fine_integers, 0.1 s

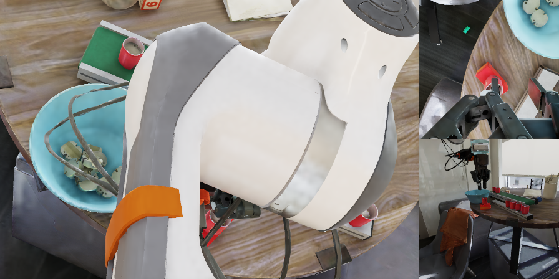R 520 -228 117, -2 5 -100, 100 0 -2, 42. Camera 298 0 711, 40 -34 -85, -14 -94 31
51992,-22831,11692,-21942,-21861,-333,4177

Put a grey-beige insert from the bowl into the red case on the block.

54907,-19832,10840,-22686,-19766,-708,4105
